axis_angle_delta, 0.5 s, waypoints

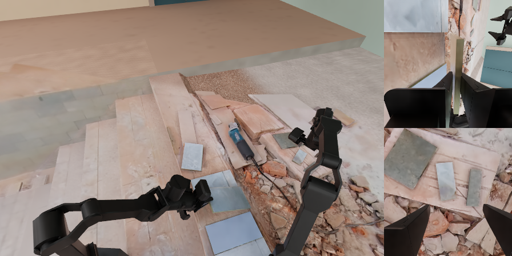R 461 -551 113, 24 -24 -94, -72 -69 -1, 69. L 218 -98 112, 27 -83 -48, 16 -45 88, 6. Camera -84 -51 828, 69 3 -73, 4 -100 -1

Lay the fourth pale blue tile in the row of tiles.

right position: 0.0 0.0 0.0; rotation: 0.70 -0.15 -0.70 0.1; gripper: 7.0
left position: -0.3 0.4 -2.9; rotation: 0.80 -0.14 -0.58 0.5; gripper: 0.1
